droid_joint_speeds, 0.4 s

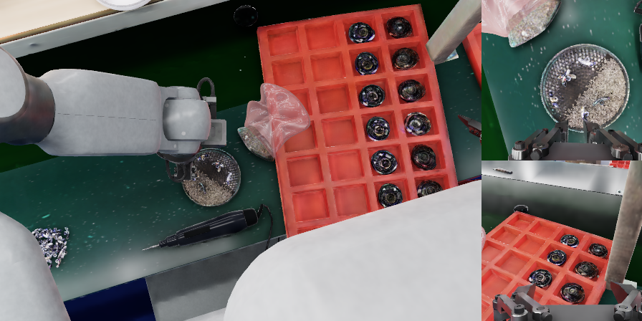R joints 82 -74 -85 115 3 -30 -79, 287 -465 194, 74 28 -61, 35 -94 0, 89. L joints -44 -85 118 -101 -71 32 14, 355 52 53, 0 -1 -100, -96 26 0, 20. Camera 104 25 1084, 22 -7 -97, -29 -96 0

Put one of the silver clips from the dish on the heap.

[0.00, 0.00, 0.00, 0.00, 0.00, 0.00, 0.00, 0.00, 0.21, 0.12, -0.12, 0.00, -0.45, 0.25, -0.43, 0.79]
